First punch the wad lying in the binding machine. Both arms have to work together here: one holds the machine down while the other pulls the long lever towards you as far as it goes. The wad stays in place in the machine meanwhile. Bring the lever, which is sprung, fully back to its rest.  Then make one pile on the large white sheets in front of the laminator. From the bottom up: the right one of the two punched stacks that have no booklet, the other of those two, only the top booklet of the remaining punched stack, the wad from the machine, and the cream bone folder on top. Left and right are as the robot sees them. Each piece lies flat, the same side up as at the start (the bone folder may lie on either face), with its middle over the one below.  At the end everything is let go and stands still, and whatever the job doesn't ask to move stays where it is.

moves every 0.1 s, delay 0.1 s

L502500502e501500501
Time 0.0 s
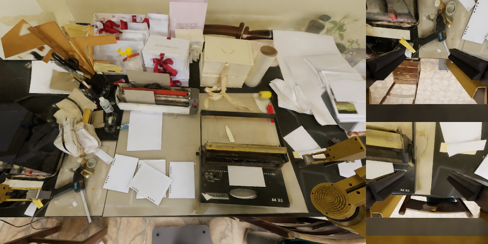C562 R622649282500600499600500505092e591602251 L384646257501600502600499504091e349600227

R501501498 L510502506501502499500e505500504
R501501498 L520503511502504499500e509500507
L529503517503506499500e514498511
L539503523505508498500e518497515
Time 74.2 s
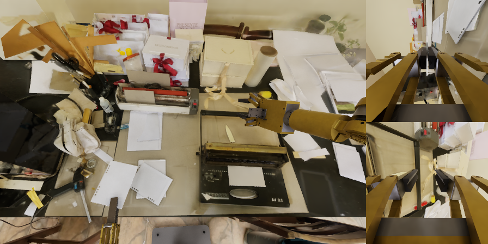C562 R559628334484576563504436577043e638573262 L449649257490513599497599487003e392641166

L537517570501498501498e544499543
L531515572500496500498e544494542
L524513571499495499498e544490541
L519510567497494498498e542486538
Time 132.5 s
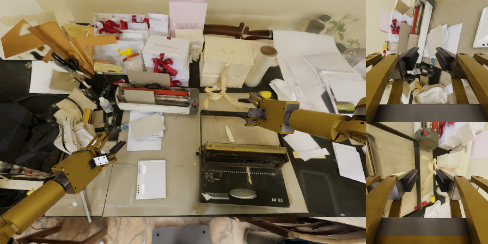C562 R559628334484576563504436577043e638573262 L444641308527557577520575437040e359616219

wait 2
R500502500499501501500e498500500
R500507501497505504500e497503500
R500514502495511507500e494506500
R500521503493515510500e493509500
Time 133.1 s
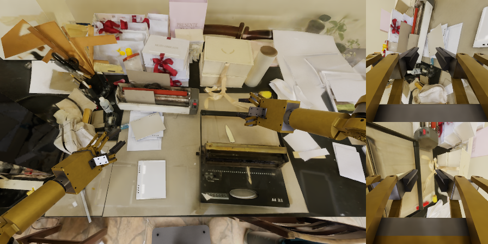C562 R559629335484577562511439578043e637573262 L444641308527557577520575437040e359616219

R498526502492518513500e493512499
R500532501491522515500e492515499
R501537499489525516500e491517498
R502541497488527516500e490518498
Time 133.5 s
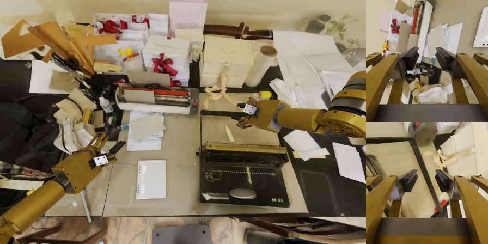C562 R559641336486582556546455577043e634578261 L444641308527557577520575437040e359616219

R502543496489528516500e490518497
R502544494489528515500e490518496
R504543492489527513500e490517496
R503540490490525511500e490516496
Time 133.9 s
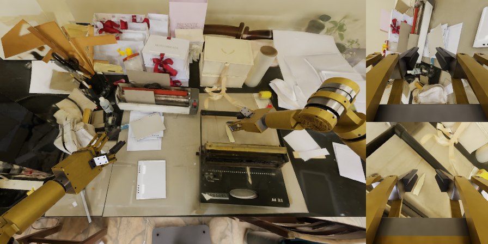C562 R561658334489588546582482554043e630585260 L444641308527557577520575437040e359616219

R503536490491522509500e491514496
R503531491492519507500e492511497
R502523492494514505500e495509497
R500513495497508503500e498506498
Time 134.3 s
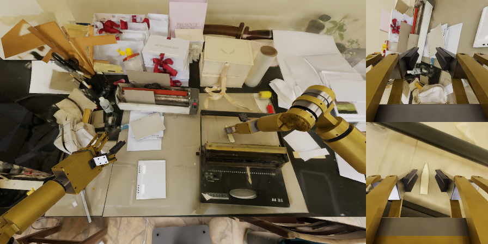C562 R562671331491592538596498527043e627590259 L444641308527557577520575437040e359616219

R500506497499503501500e500502499
R500502499
hold
hold
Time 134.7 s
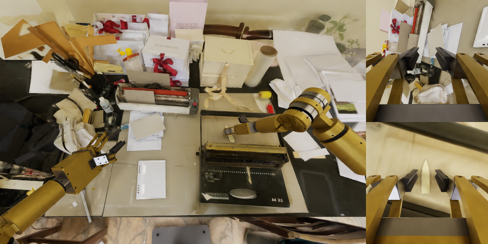C562 R562673330491592537597500522043e626591258 L444641308527557577520575437040e359616219

hold
R499501500
R499501501
R498501501
R498502501
R498502501499501501500
hold
